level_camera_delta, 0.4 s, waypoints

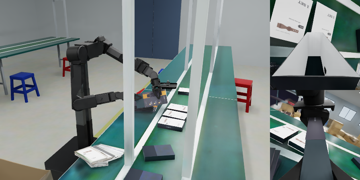R 43 670 1670, 98 2 -20, -18 -38 -91, 30. L 178 662 1647, 20 87 -45, -18 -42 -89, 34. Camera 832, 0 34 94, 100 0 0

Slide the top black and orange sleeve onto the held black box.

R503503498501502501526 L500500500501499500491
